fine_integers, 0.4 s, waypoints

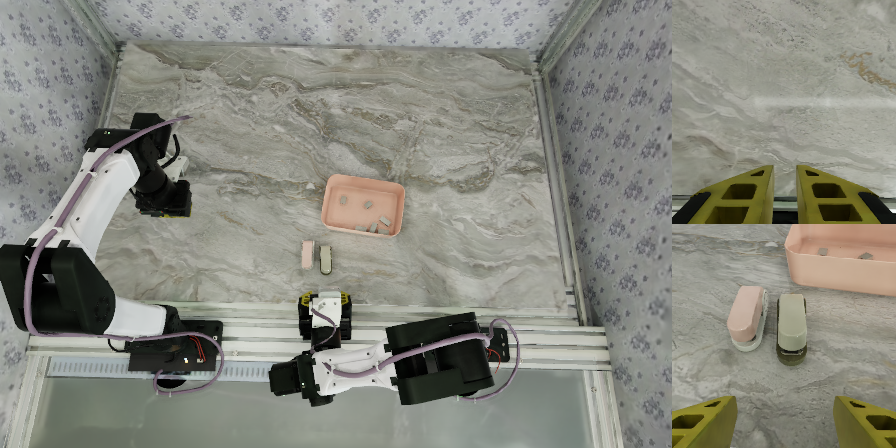R 88 -14 46, 87 6 -49, 7 -100 -1, 51. L 244 297 103, -10 -1 -100, 3 -100 1, 9. Camera -31 -37 909, 31 0 -95, 3 -100 0
8810,-1389,4629,-26766,-787,-15588,5124,24444,29741,10324,31289,469,-1494,930

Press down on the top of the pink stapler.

8719,-1728,5406,-27071,-809,-15518,5144,24420,29716,10325,31289,453,-1511,856
